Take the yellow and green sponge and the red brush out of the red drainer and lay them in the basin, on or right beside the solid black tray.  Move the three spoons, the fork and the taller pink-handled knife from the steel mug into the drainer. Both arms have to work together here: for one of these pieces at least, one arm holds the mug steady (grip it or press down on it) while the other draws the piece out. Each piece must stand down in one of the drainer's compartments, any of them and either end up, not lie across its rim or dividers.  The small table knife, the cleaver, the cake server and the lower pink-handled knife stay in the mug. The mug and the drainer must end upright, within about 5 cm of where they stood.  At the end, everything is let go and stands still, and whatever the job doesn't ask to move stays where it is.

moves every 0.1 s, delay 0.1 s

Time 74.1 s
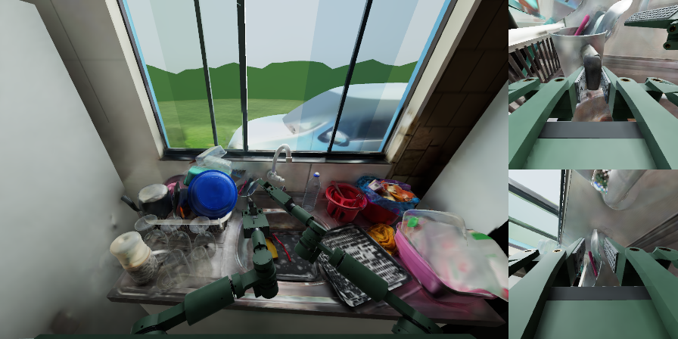C532 R508622415448510585545588517032e598632283 L496643394489535593599500512023e443625276 E500532

R494500511
R496499506500500500495
R499500502500500500495
R500500501500500500495
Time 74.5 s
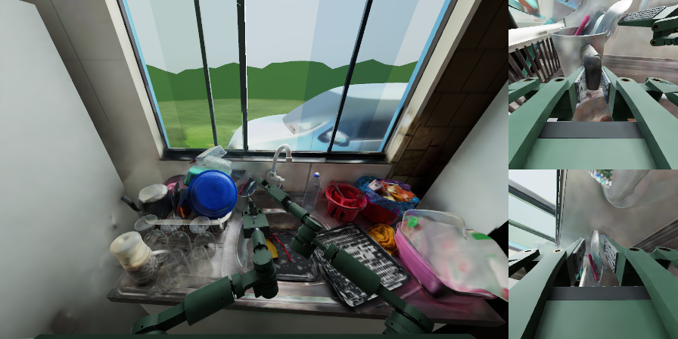C532 R506622418449511585545588516028e595631285 L496643394489535593599500512023e443625276 E500532

R500499500500500500491
R500500500500500500495
R500500500500500500491
R500500500500500500491
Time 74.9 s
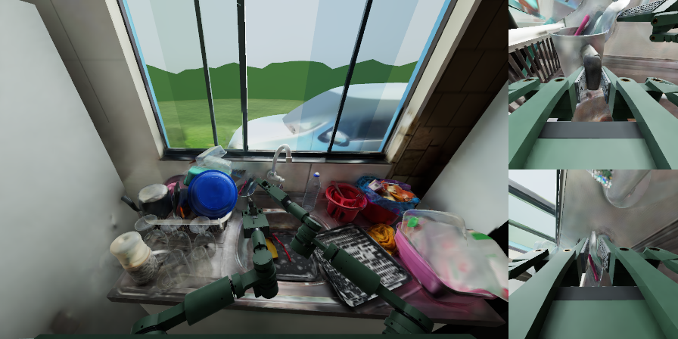C532 R506622418449511585545588516019e595631285 L496643394489535593599500512023e443625276 E500532

R500500500500500500495
R500500500500500500493
R500500500500500500494
R500500500500500500495
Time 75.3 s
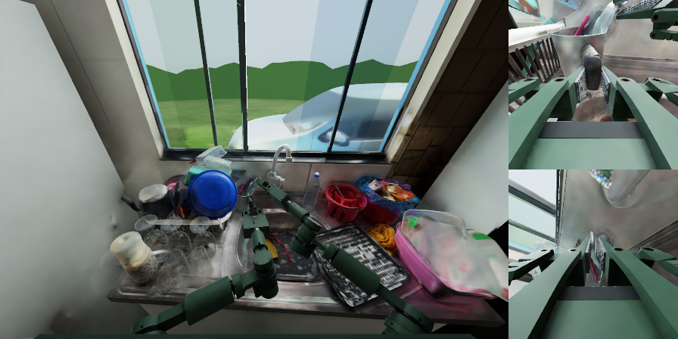C532 R506622418449511585545588516011e595631285 L496643394489535593599500512023e443625276 E500532

R500500500500500500495
R500500500500500500495
R500500500500500500505
R505493503
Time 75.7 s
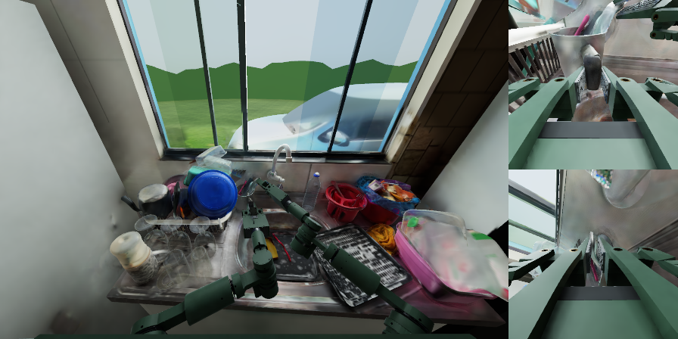C532 R506622418449511585545588516011e596630286 L496643394489535593599500512023e443625276 E500532

R510486507
R511484508
R510484508
R504480505502500497500
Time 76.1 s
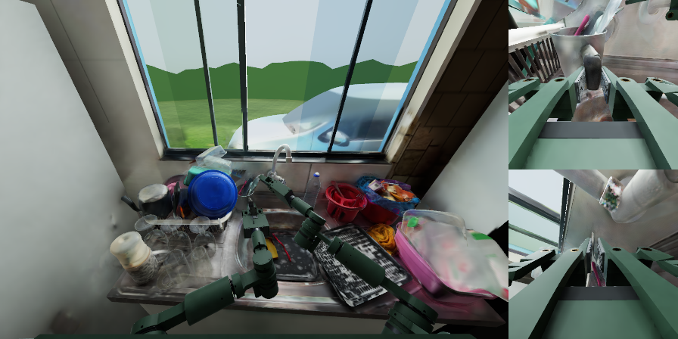C532 R510616421449511585545588515009e600627290 L496643394489535593599500512023e443625276 E500532

R498475502503500494500
R490469498505500490500
R484464495507500487500
R481462494507499487500
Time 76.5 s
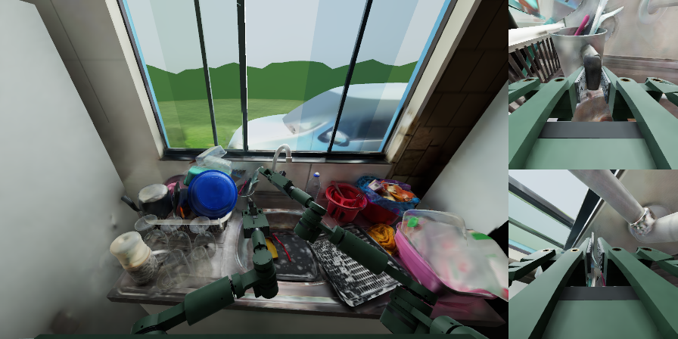C532 R507603420451513586558579521009e602619297 L496643394489535593599500512023e443625276 E500532

R481462494507499486500
R482462494507500486500
R482462493507500487500
R487463486506501488500
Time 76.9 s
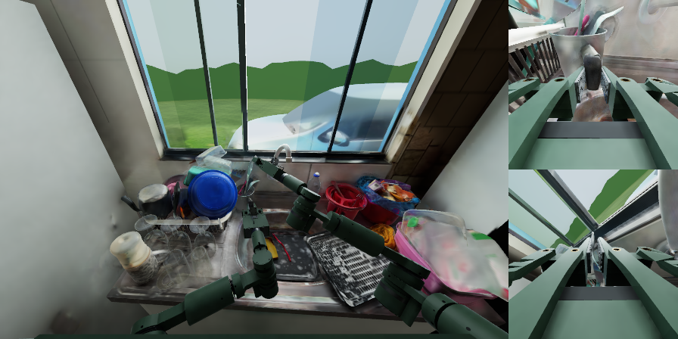C532 R499587418454514588573562528009e598609305 L496643394489535593599500512023e443625276 E500532

R493464479505502489500e480490504
R498465472504503491500e477499498
R502466465503505494500
R504466464504505493500
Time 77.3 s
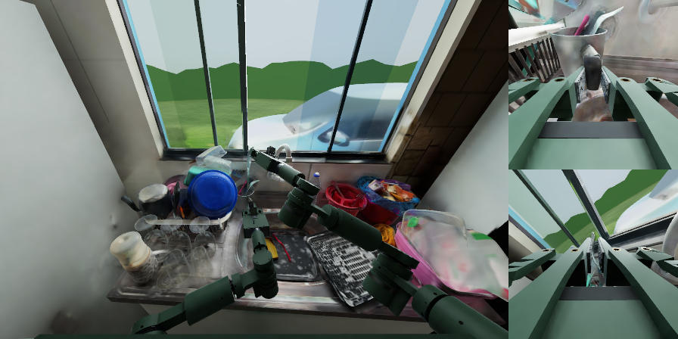C532 R499574408461515591582550527009e591604307 L496643394489535593599500512023e443625276 E500532

R504466465504505492500
R502480481502503496500e479500495
R498494495e487509492
R499502499
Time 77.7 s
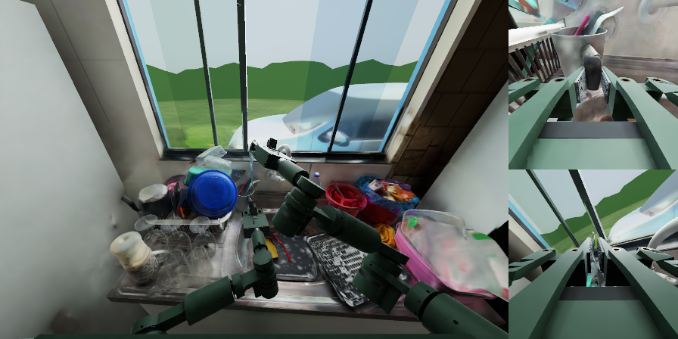C532 R500563397467514593587542524009e584602307 L496643394489535593599500512023e443625276 E500532

hold
hold
R503498496501500499500e500503498
R512494485503501498500e498511493
R525490474504502497500e496520487
